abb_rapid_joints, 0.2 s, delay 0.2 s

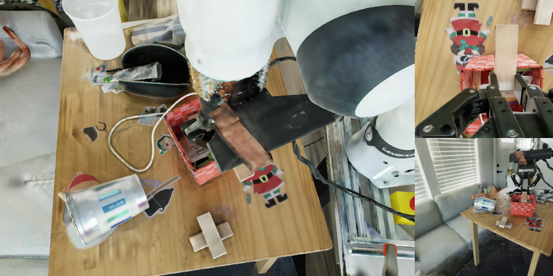R joints 10 -22 10 -131 3 106 79, 395 153 148, -6 0 -100, 87 49 -5, 24. Camera 414 391 625, 3 -45 -89, -100 -6 0
MoveAbsJ [9.8,-22.0,10.0,-130.8,3.4,105.8,79.0], vmax, fine, tool0;
g_MoveTo 24.1;

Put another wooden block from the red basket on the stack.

MoveAbsJ [11.7,-16.1,11.1,-128.7,12.0,110.0,82.0], vmax, fine, tool0;
g_MoveTo 0.3;
